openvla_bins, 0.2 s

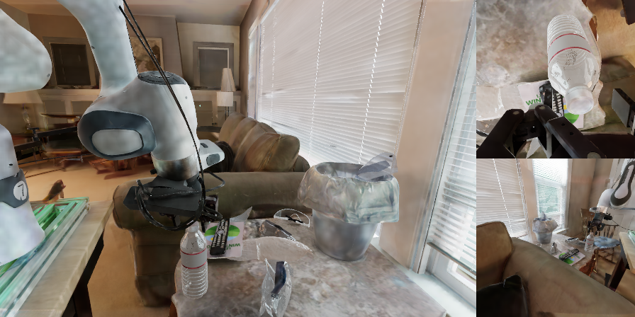R -111 159 550, 2 83 56, -98 -8 15, 64. Camera 483, 2 -97 -25

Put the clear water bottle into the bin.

128 129 128 129 128 128 187
